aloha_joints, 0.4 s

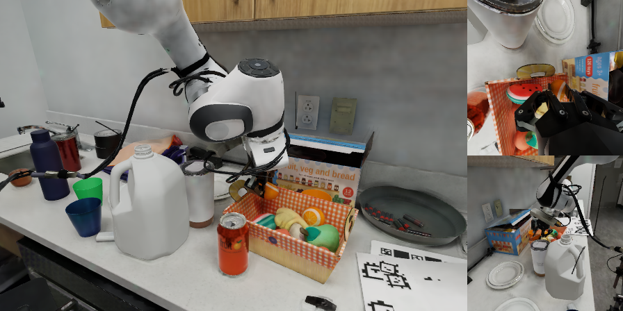R joints 2 25 2 -120 43 163 46, 665 40 105, 37 22 -90, 90 13 41, 37. Camera 178 -348 448, 64 67 -38, 72 -70 -1
[0.038, 0.429, 0.030, -2.086, 0.753, 2.843, 0.799, 0.42]

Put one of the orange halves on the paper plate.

[0.048, 0.399, 0.018, -2.112, 0.732, 2.824, 0.826, 0.00]
